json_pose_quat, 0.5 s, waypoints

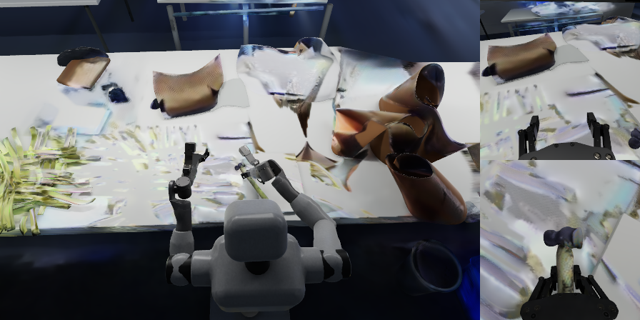R 539 8 76, 47 31 -83, 55 -84 0, 24. L 572 231 245, 95 -14 -29, -15 -99 0, 72. Camera -177 43 1282, 55 -1 -83, -2 -100 -1
{"right": {"position": [0.539, 0.008, 0.076], "rotation": [0.085, -0.915, -0.274, -0.282], "gripper": 0.024}, "left": {"position": [0.572, 0.231, 0.245], "rotation": [0.043, 0.799, -0.061, 0.596], "gripper": 0.072}}

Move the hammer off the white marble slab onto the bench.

{"right": {"position": [0.533, 0.065, 0.070], "rotation": [0.074, -0.923, -0.254, -0.280], "gripper": 0.000}}
